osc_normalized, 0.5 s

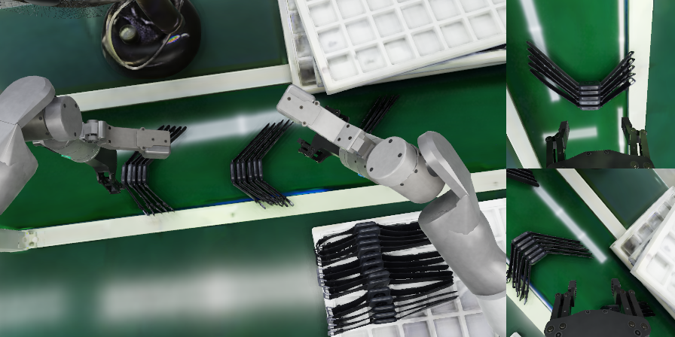R 526 -116 161, 53 32 -78, 74 -63 25, 49. L 515 248 119, 0 -1 -100, -100 5 0, 72. Camera 295 -39 863, 24 5 -97, -11 -99 -8

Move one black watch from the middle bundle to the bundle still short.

[-0.036, 0.128, -0.065, -0.148, 0.128, 0.165, -0.34, 0.028, 0.323, 0.040, 0.003, -0.002, 0.003, -0.99]
